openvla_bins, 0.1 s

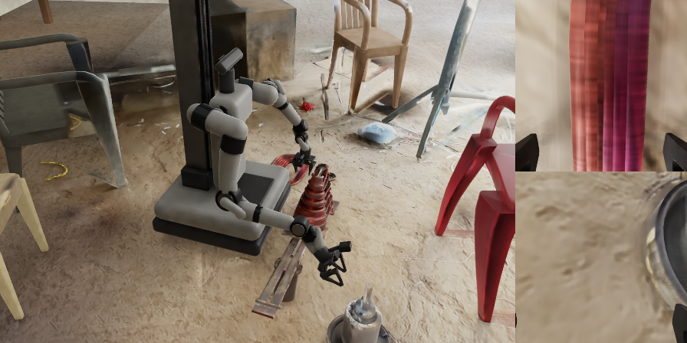R 309 384 1660, 65 76 9, -29 35 -89, 89. L 239 1 2400, -7 89 45, -91 -24 34, 71. Base. Camera 1372, 0 -83 -56

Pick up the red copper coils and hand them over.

128 128 128 128 128 128 252 128 128 129 128 128 128 205 128 128 128
